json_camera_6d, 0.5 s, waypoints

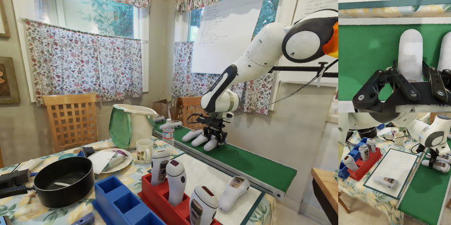R 254 186 942, -2 97 25, -68 -20 71, 51. Camera 471, 4 -96 -27
{"arm": {"position": [0.254, 0.186, 0.942], "rotation": [-0.736, 0.152, -0.660, -0.676, -0.199, 0.709], "gripper": 0.051}}

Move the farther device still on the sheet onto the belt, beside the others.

{"arm": {"position": [0.249, 0.193, 0.953], "rotation": [-0.733, 0.155, -0.662, -0.679, -0.216, 0.702], "gripper": 0.065}}
